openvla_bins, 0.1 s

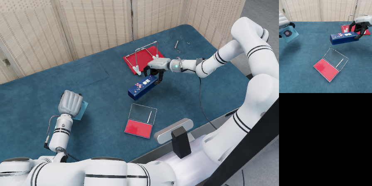R 59 -66 1103, -45 83 33, -72 -56 41, 49, tips -18 90 121, -35 134 138, -34 87 88, -48 86 75, -63 84 62. L -299 62 981, -17 28 95, 33 -89 32, 82, tips 12 84 129, 28 155 138, 35 91 91, 42 91 65, 60 93 55. Camera 940, 1 -60 -80

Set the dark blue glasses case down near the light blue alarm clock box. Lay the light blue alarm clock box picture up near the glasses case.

116 130 125 127 129 130 73 128 128 128 128 128 128 128 128 128 128 128 128 128 128 128 120 125 129 126 132 116 148 128 128 128 128 128 128 128 128 128 128 128 128 128 128 128
